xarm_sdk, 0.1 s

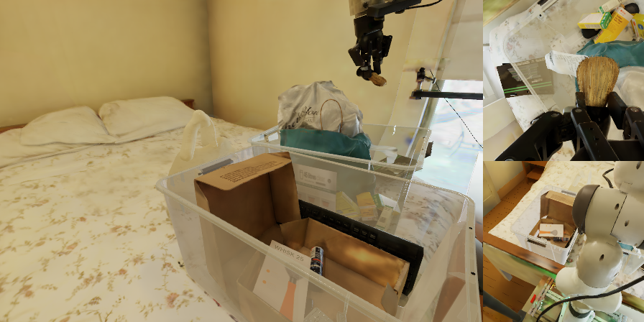R 495 -49 400, -20 -21 -96, 39 88 -27, 30. Camera 176 765 449, 69 -59 -41, -66 -75 -2
arm.set_servo_cartesian([494.6, -48.9, 399.9, -164.2, -5.2, 154.7])
arm.set_gripper_position(292)

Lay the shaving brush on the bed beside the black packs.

arm.set_servo_cartesian([514.8, -96.3, 398.4, -161.9, -4.3, 151.7])
arm.set_gripper_position(0)
